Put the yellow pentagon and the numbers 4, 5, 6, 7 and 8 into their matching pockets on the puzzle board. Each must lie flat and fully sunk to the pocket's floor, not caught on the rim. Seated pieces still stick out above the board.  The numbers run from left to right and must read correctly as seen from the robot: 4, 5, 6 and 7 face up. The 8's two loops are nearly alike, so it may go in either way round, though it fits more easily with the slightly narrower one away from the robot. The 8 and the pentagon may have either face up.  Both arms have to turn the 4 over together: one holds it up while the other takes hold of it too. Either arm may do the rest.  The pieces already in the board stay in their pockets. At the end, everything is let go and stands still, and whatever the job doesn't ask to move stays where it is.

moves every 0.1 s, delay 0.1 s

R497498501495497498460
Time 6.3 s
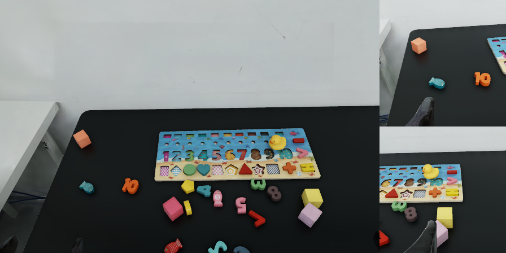C547 R582610294498538592600502501101 L438608293503531595600504495101

R494496501491495496460
R490490504486490493463
R488486507484487489483
R485484511485484488494
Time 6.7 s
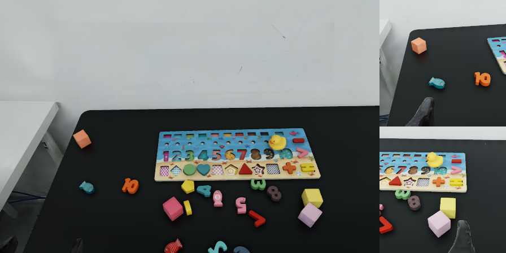C547 R580608295495548587600499507053 L438608293503531595600504495101

R485484514486483486500
R484486517487482486500
R484487520487482486500
R483490522487481487500
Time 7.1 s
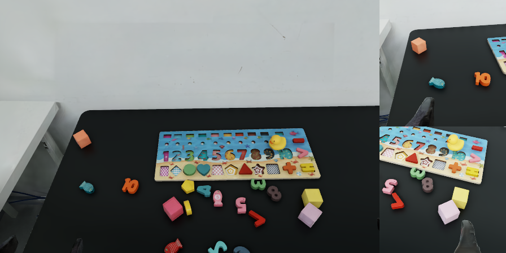C547 R575604299487563576596489526050 L438608293503531595600504495101

R481493524488481487500
R479497525488481488500
R477499526488481489500
R477503527489480488500
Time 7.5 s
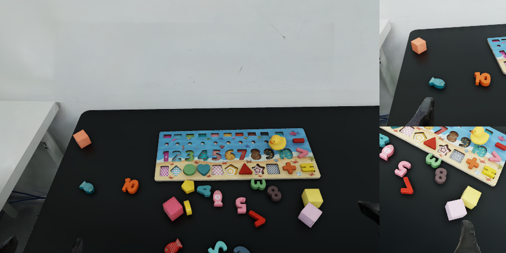C547 R569601307482575563586482547050 L438608293503531595600504495101

R476507527489480487500
R474512527489479488500
R474515526489479488500
R472519525490479488500
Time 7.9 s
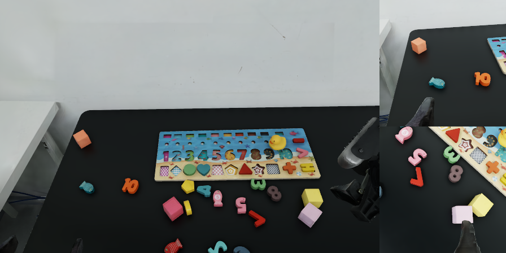C547 R560605316480586547571480567050 L438608293503531595600504495101

R471521524490479489500
R480516517493486492500
R481518515493486493500
R478522515493485492500
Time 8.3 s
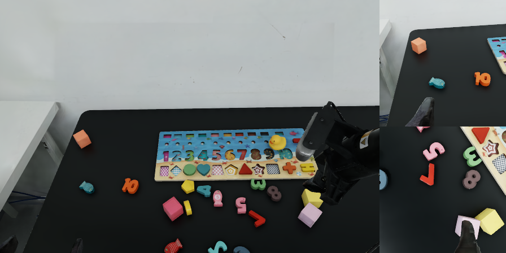C547 R552611323481592534555481582050 L438608293503531595600504495101

R481519512494486493500
R480522511494486493500
R479526511493484493500
R480524510494486493500
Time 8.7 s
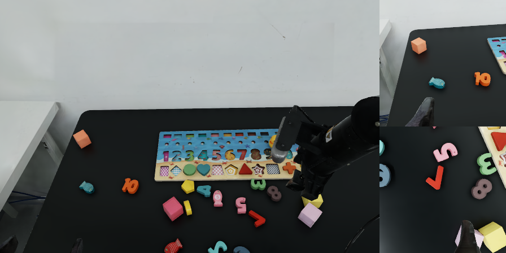C547 R545618327483596524541484590050 L438608293503531595600504495101

R480527508493485493500
R479530507493485493500
R480529506493485493500
R480531504493485493500
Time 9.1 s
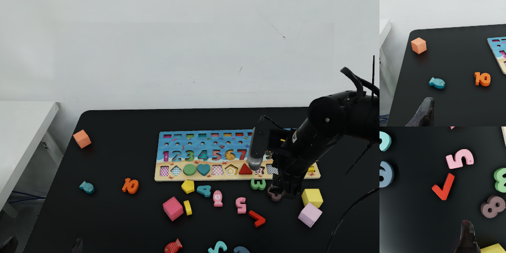C547 R538628330487598514526489596050 L438608293503531595600504495101

R481530503494486494500
R483529501494487494500
R488523500495489496500
R489517500497490496500
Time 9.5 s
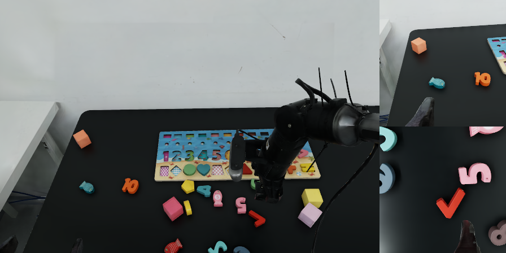C547 R531638331491599506511495599050 L438608293503531595600504495101

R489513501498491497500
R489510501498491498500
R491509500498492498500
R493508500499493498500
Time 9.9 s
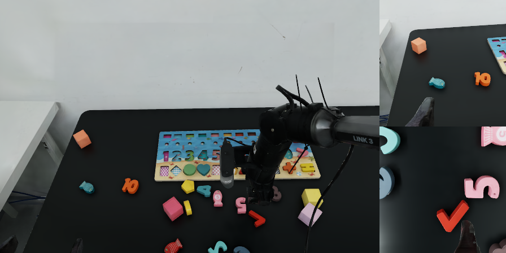C547 R528642332493600503503497600050 L438608293503531595600504495101

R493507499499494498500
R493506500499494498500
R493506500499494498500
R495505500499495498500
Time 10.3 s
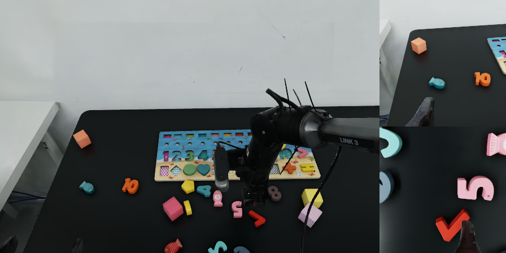C547 R525645332494600502497498600050 L438608293503531595600504495101

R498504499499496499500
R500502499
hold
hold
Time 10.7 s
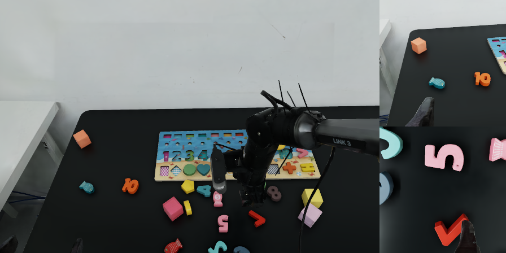C547 R524646332494600502494498600050 L438608293503531595600504495101

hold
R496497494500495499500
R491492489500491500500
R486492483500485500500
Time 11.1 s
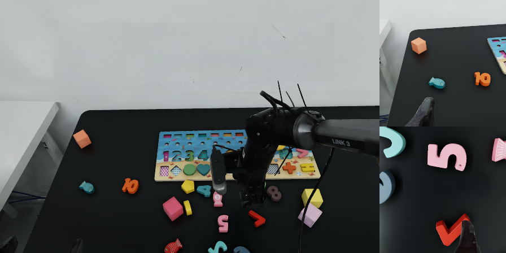C547 R524646331495600501491499600050 L438608293503531595600504495101

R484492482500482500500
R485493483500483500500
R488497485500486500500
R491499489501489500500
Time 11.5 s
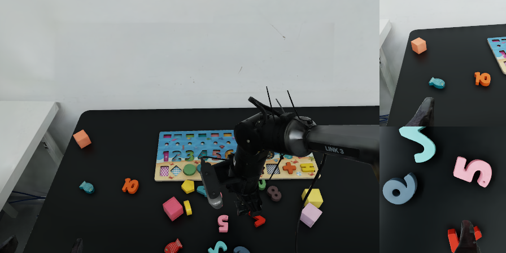C547 R519645326496600499473500596050 L438608293503531595600504495101

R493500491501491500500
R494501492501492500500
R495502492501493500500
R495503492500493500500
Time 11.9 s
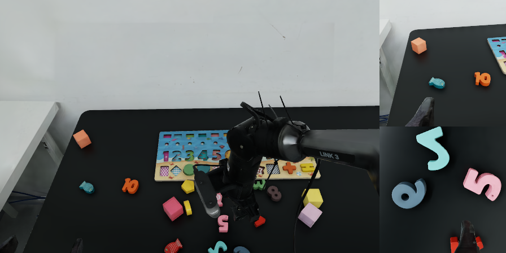C547 R516645323495600499464499593050 L438608293503531595600504495101

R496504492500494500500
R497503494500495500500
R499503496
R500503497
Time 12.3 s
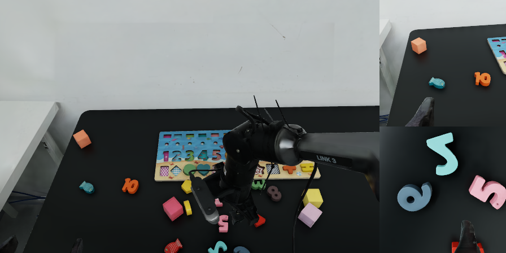C547 R515645321496600499458499591050 L438608293503531595600504495101

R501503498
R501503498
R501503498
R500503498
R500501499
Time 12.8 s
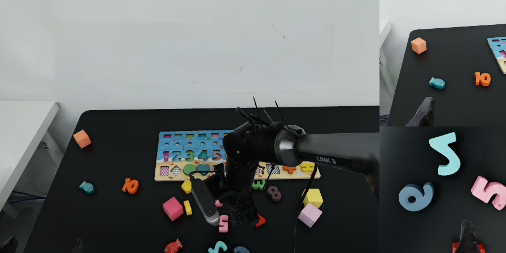C547 R515646320496600498457500590050 L438608293503531595600504495101

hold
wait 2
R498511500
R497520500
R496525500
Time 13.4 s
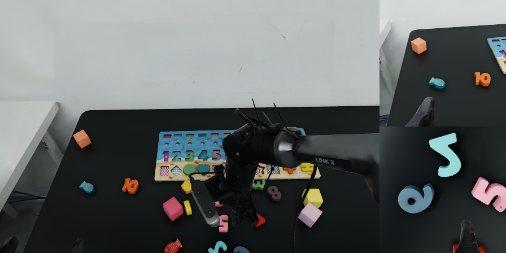C547 R515647320496600499457499590050 L438608293503531595600504495101

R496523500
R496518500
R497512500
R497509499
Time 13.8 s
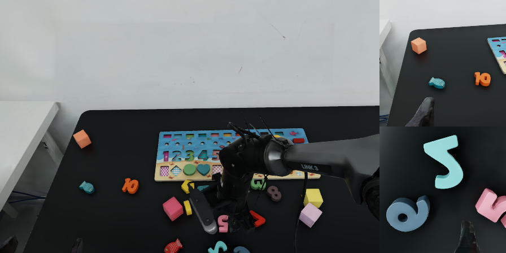C547 R514655320496600499457500590050 L438608293503531595600504495101

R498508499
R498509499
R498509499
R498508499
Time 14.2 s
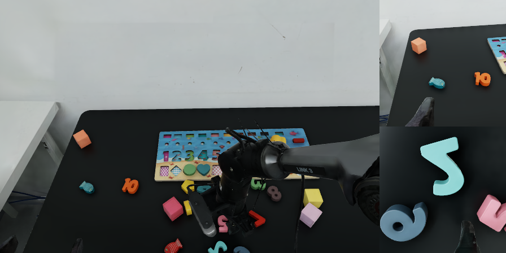C547 R513658320496600499457499590050 L438608293503531595600504495101

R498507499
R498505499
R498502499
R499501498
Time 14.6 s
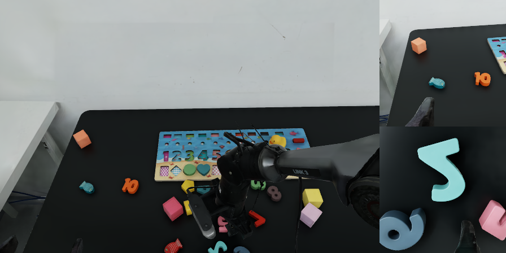C547 R513660320496600499457499590050 L438608293503531595600504495101

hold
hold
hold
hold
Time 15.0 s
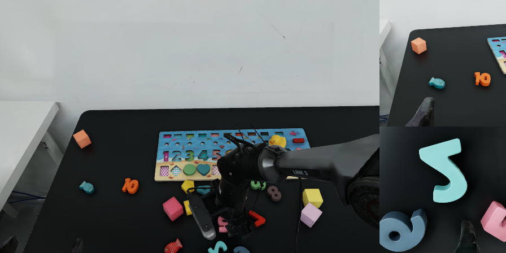C547 R513660320496600499457499590050 L438608293503531595600504495101

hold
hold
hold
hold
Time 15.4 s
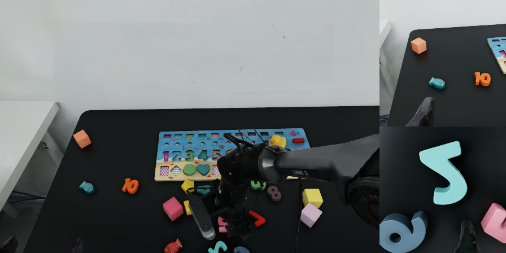C547 R513660320496600499457500590050 L438608293503531595600504495101

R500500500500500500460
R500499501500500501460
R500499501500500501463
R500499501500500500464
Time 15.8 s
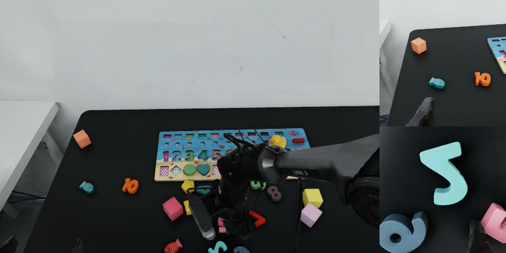C547 R513660320496600498457499590037 L438608293503531595600504495101

R500499500500501500464
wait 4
R500490501
R499480501
R498472502
R497467503
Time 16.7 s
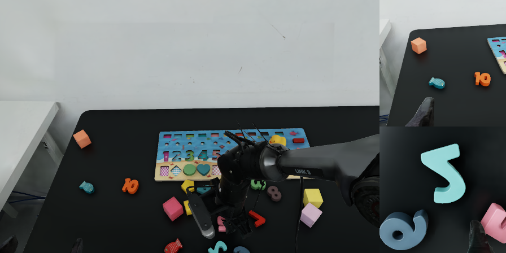C547 R513657319495600498457499590037 L438608293503531595600504495101

R497476505500506499490
R498485506500512499490
R500491506500519498490
R501492506500522498490
